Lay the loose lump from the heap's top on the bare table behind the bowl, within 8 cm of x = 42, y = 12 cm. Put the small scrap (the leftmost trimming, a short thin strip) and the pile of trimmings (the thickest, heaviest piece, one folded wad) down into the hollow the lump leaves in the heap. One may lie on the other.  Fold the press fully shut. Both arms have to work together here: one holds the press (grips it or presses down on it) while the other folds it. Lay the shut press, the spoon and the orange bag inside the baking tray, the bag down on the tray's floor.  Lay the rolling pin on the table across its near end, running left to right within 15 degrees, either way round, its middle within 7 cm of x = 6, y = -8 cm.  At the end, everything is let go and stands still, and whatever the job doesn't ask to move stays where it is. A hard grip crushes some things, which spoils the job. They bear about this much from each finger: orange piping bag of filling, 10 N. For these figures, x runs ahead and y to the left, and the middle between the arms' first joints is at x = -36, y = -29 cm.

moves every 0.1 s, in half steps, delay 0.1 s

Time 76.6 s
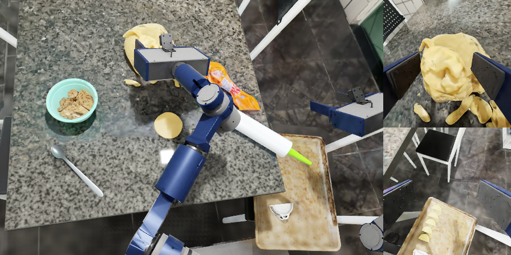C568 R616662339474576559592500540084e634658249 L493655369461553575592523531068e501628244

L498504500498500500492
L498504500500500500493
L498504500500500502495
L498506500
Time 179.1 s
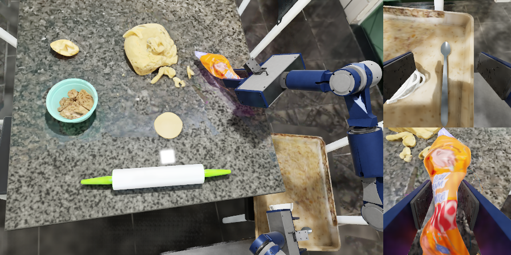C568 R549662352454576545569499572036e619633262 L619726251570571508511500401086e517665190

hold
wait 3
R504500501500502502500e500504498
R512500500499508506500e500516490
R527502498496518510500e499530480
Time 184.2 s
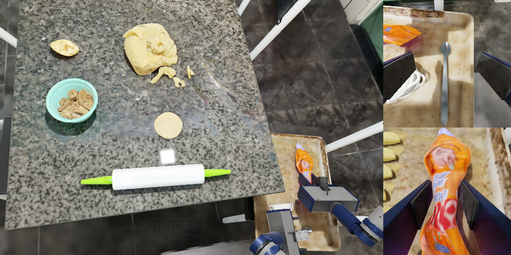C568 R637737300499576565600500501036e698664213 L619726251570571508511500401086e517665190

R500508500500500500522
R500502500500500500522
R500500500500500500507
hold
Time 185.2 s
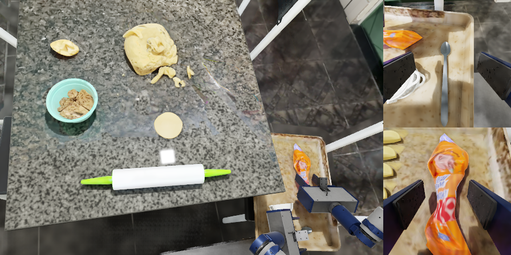C568 R636736299499576565600501501057e698664213 L619726251570571508511500401086e517665190

R500474500
R500474500
R500472500
R500472500
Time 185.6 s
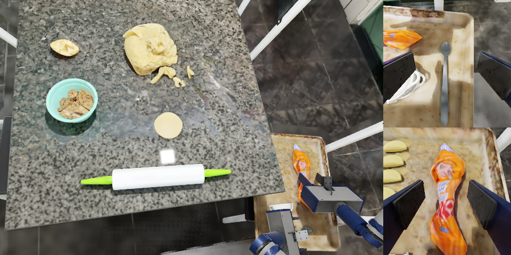C568 R636730299499576565600501501057e700663215 L619726251570571508511500401086e517665190

R500474502500500500528
R500474502500500500529
R500484500500500500508
hold
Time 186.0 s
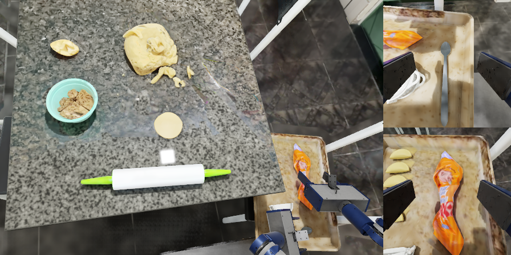C568 R636725299499576565600501501085e701662216 L619726251570571508511500401086e517665190

hold
hold
hold
hold
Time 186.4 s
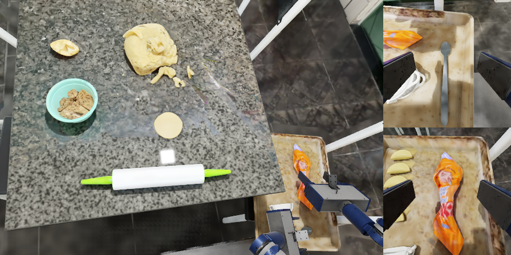C568 R636725299499576565600501501085e701662216 L619726251570571508511500401086e517665190

hold
hold
hold
hold
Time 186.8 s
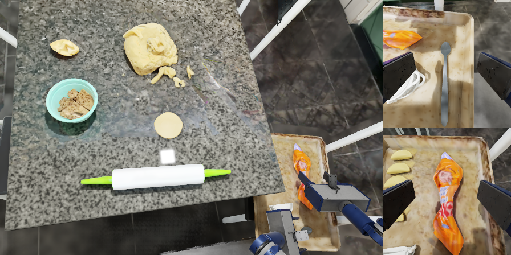C568 R636725299499576565600501501085e701662216 L619726251570571508511500401086e517665190

hold
hold
hold
hold
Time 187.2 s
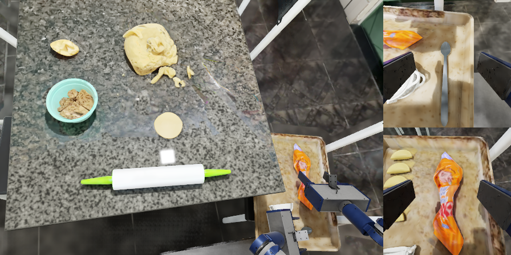C568 R636725299499576565600501501085e701662216 L619726251570571508511500401086e517665190

done
